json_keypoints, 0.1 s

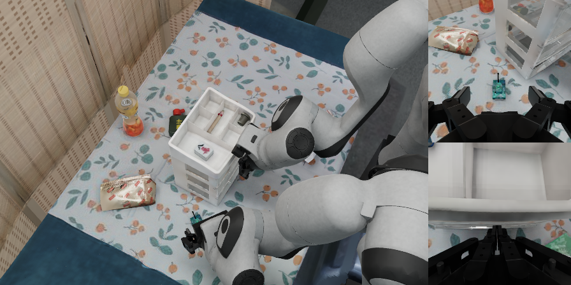R 437 -5 118, 43 -17 -89, -12 -98 13, 1. L 467 211 106, 53 -47 -71, -67 -74 0, 85. Camera 264 610 1327, 20 -46 -87, -92 -39 0
{"right": {"points": [385.8, 15.3, 224.5, 438.4, 5.2, 116.6, 435.8, -15.9, 119.5]}, "left": {"points": [404.4, 267.5, 190.4, 432.4, 171.8, 105.5, 502.6, 249.8, 105.6]}}

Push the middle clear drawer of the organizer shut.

{"right": {"points": [393.8, 15.1, 220.2, 445.3, 3.6, 112.0, 443.0, -16.3, 114.9]}, "left": {"points": [404.3, 267.7, 190.4, 432.4, 172.0, 105.5, 502.5, 249.9, 105.6]}}
